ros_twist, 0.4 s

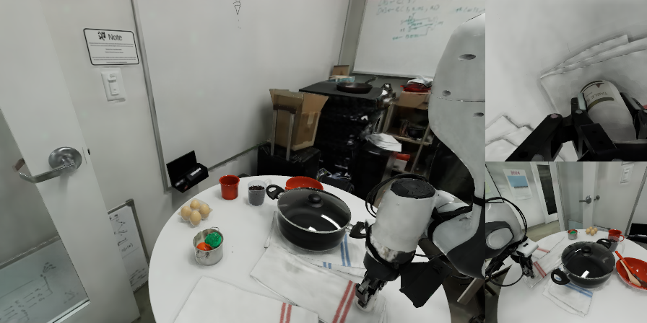R 408 31 33, 0 1 -100, 36 93 0, 39. Camera 446 528 617, 53 -72 -45, -80 -60 1

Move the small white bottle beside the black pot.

twist: {linear: {x: 0.006, y: -0.007, z: 0.192}, angular: {x: 0.00, y: 0.00, z: 0.00}}
gripper: {position: 0.000}
